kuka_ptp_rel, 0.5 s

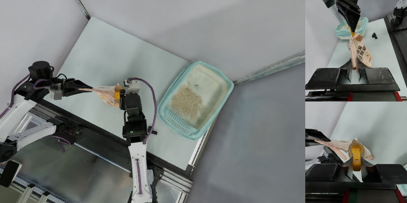R joints 32 94 88 -31 -21 16, 340 -5 267, 44 70 -56, 58 -70 -42, 21. L joints 3 72 54 -22 77 61, 295 168 266, 23 -96 -13, -91 -17 -38, 12. Camera 313 -176 907, 11 4 -99, 44 -90 1

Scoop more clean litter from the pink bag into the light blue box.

R: PTP_REL {A1 0.40, A2 11.68, A3 18.45, A4 -16.28, A5 -1.12, A6 -4.19}
R: GRIP(0.0)
L: PTP_REL {A1 -0.02, A2 -0.05, A3 -0.04, A4 0.04, A5 -0.01, A6 -0.05}
L: GRIP(0.0)
